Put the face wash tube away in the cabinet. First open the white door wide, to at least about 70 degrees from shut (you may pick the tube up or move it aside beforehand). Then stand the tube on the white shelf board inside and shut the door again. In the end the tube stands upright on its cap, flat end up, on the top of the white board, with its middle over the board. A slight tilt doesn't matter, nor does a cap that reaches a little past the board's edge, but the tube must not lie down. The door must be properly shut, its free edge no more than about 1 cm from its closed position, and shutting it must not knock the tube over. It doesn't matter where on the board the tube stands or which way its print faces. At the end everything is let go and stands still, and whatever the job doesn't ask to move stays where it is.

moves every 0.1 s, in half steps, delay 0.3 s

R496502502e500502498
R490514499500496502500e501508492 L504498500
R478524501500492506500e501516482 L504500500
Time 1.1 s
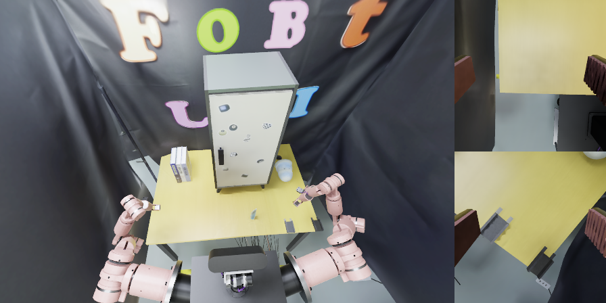C550 R610782388497595532569479570081e645753341 L388783371495596527600503508082e370757323

R466536502497490508500e499520478
R454544503499488510500e498524470
R446550500501486512500e501528462
R438556498501484514500e499532456
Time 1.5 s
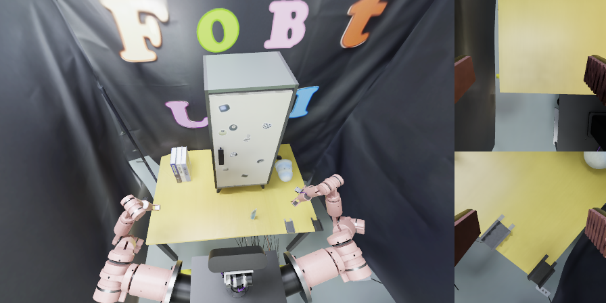C550 R606784390492594534567480572081e645755339 L388783371495596527600503508082e370757322

R432558496501486518500e499532450
R429562489501486520500e500534444
R427560487503488520500e498532438
R429560481503490522500e498530434
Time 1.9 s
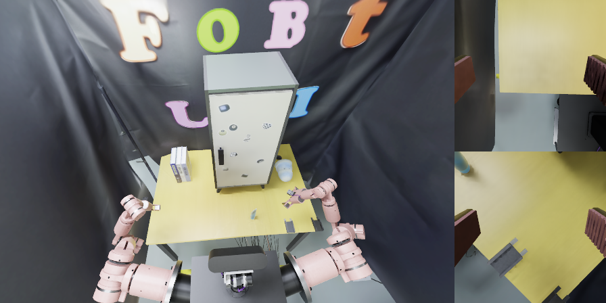C550 R592793392478591535560485578081e645761331 L388783371495596527600503508082e370757322

R431558479505492522500e501526428
R435556476505496522500e499524426
R442552472505498522500e499520426
R450548473503502522500e499516426
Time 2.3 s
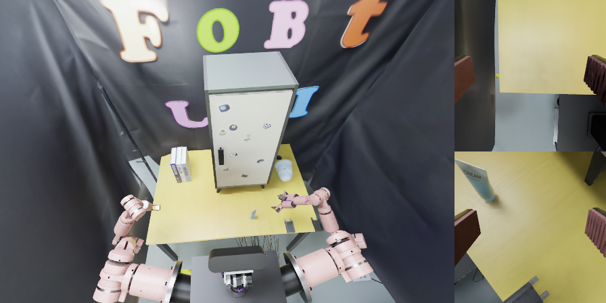C550 R576805391460584536555491583081e645768318 L388783371495596527600503508082e370757322

R460542475505504520500e497510430
R468538474505506516500e497506432
R476536474503508514500e496504438
R482532475503508512500e498500442
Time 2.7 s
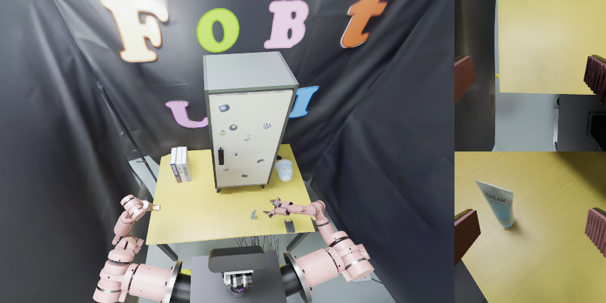C550 R564813388446573541556496583081e644772302 L388783371495596527600503508082e370757322

R490530475503508510500e497498448
R493526480503508508500e497496454
R497522482502508504500e498496466
R497516484500506502500e498496474
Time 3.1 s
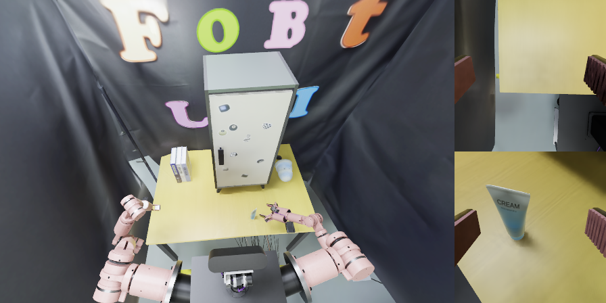C550 R559819384440564549562499578081e644773289 L388783371495596527600503508082e370757322

R499512486e499498484
R499508490e501498492
R498506494
R498506494
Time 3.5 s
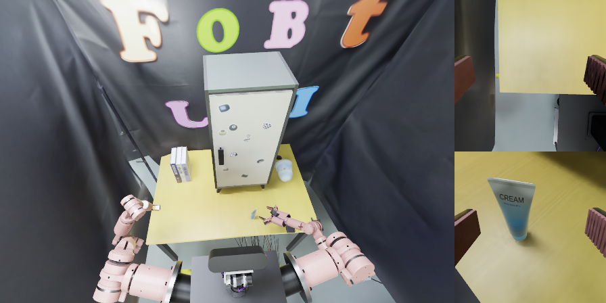C550 R559822382441562553566499575081e643772283 L388783371495596527600503508082e370757322

R498506494
R499506492
R498502496
hold
hold
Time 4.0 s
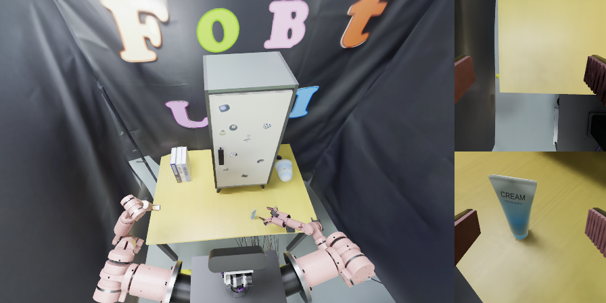C550 R559822382441562552566500575081e643772282 L388783371495596527600503508082e370757322

hold
R490508499
R480514501500502502500
R476514500
R478512499
R480512505
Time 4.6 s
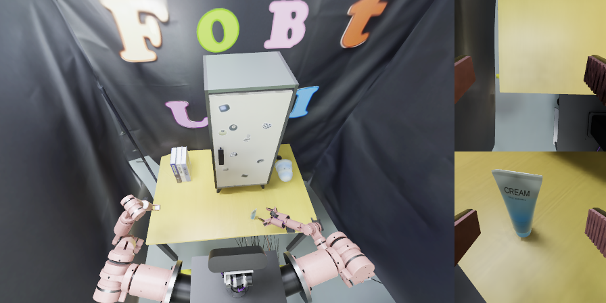C550 R558824381441562552566500575081e642773282 L388783371495596527600503508082e370757322

R480514507500502500500
R480514507
R482514507500502500500
R485512509
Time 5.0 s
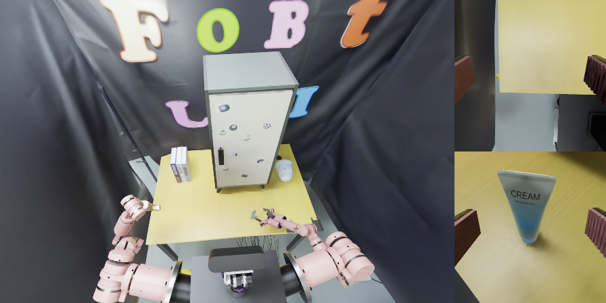C550 R553827382441562552567500574081e637774282 L388783371495596527600503508082e370757322

R487510509
R489510509500502500500
R489510507
R489508507
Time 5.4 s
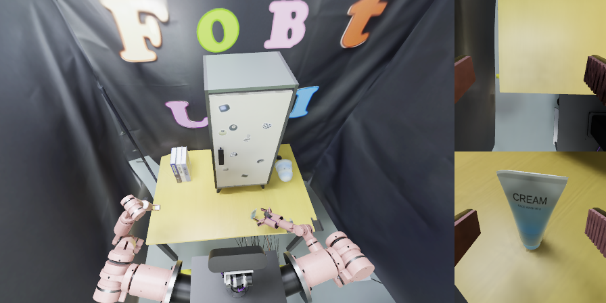C550 R550830383442562553568500573081e633776283 L388783371495596527600503508082e370757322

R491508507
R494506506
R494504504
R494504504500502500500
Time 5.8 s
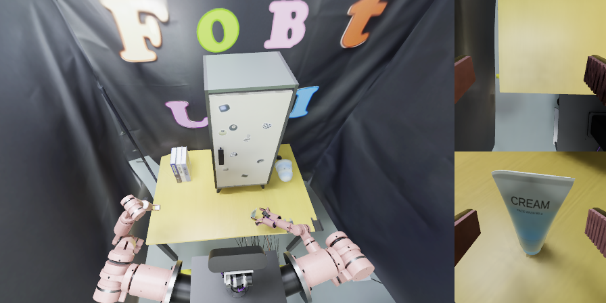C550 R548832385443562554569500573081e630777284 L388783371495596527600503508082e370757322

R494506506
R494504504
R496504504
R496504504
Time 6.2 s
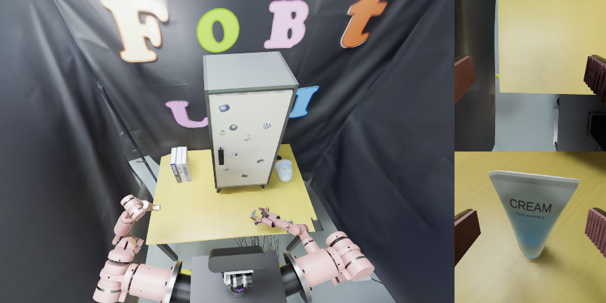C550 R547833386443562554569500572081e628777285 L388783371495596527600503508082e370757322

R496502504
R498502504
R498504502
R496504502
